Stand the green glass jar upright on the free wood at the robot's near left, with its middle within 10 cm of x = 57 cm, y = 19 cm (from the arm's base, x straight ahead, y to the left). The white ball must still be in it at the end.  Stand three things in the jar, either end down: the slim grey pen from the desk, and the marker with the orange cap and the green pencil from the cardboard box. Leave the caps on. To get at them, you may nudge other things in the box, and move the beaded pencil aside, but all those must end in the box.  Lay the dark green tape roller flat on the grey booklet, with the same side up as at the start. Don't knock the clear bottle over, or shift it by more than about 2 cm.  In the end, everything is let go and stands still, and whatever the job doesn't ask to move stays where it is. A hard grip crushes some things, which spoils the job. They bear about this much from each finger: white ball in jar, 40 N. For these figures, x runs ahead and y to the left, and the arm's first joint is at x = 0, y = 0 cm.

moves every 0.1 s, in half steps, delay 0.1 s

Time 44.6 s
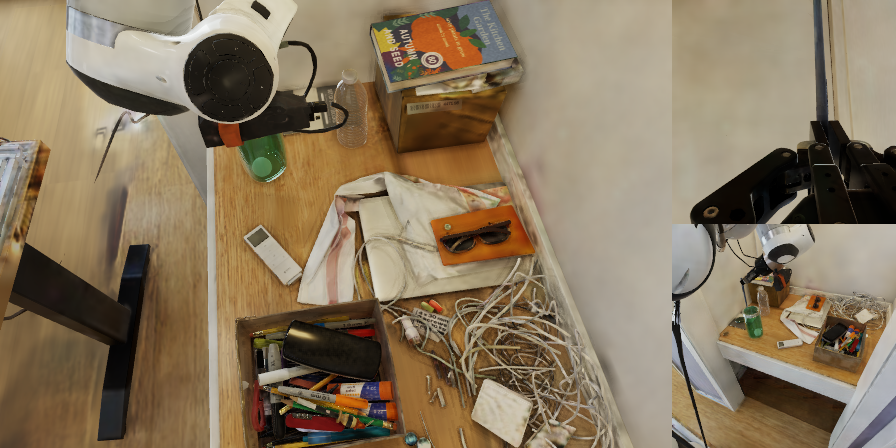C563 R461616386480557579403500475009e363539315

R499580504
R499588506
R502594510
R504592509
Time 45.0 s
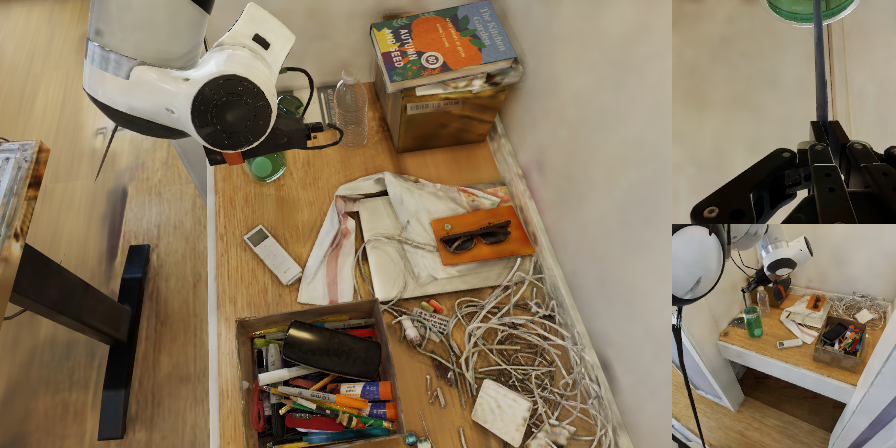C563 R460627386480557580403500476009e365541313

R504594511
R505590513
R505582513
R504572511
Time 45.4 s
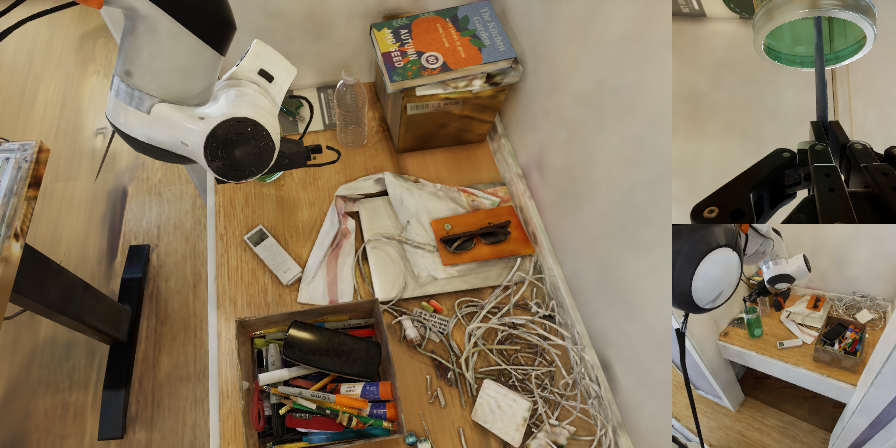C563 R460639387481556581403500477009e369545312

R504556507
R505548505
R505542503
R505540503496496501491
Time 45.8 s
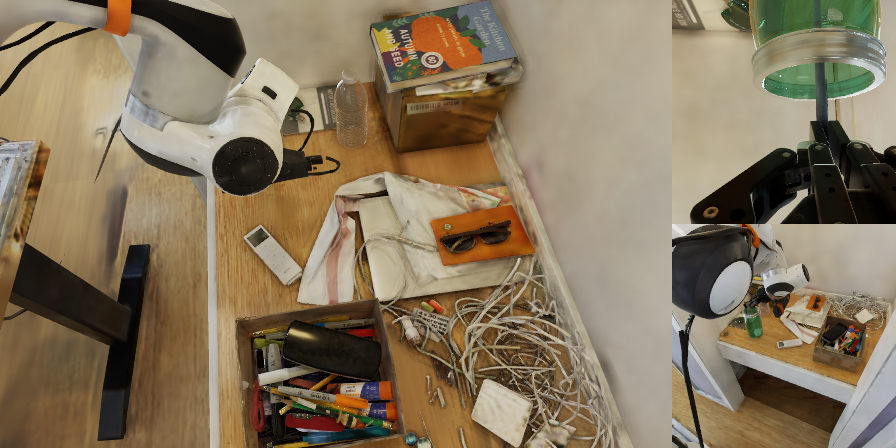C563 R460645388481555581403500477009e372548311

R503540504496496501491
R503540504496496501491
R503540504494494499491
R503538504494494499491
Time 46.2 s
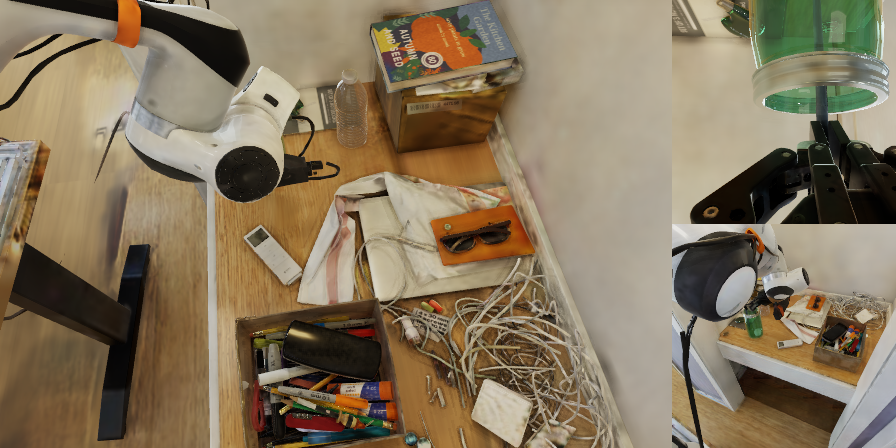C563 R460648388481555581403500477009e373549311

R503534504494494499491
R503528504496496501491
R502522502496496501491
R502520502496496501491
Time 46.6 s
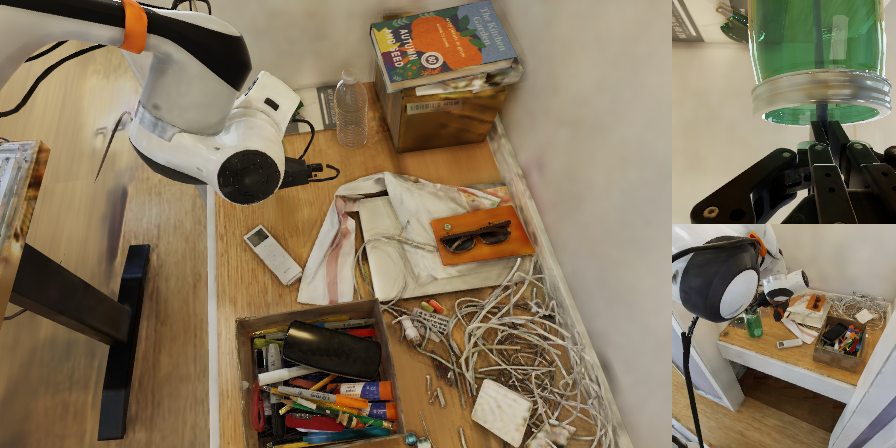C563 R460650388481555581403500477009e373550311

R502518502496496499491
R503518504496494499491
R503516504496496499491
R505510503
